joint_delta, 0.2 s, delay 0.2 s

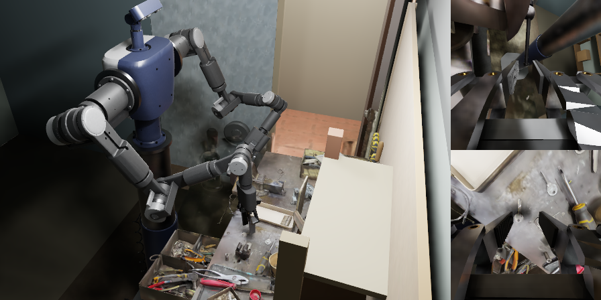R joints -66 104 83 -95 -11 116 -40, 487 -168 54, 8 1 -100, 73 -68 6, 44. L joints -109 -78 123 -101 -63 110 39, 320 203 36, -45 -44 -78, -89 12 44, 24. Camera 782 -1242 1161, -28 78 -56, 94 34 0

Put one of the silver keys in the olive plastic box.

R504517521505477541524501 L500500500500500500500501
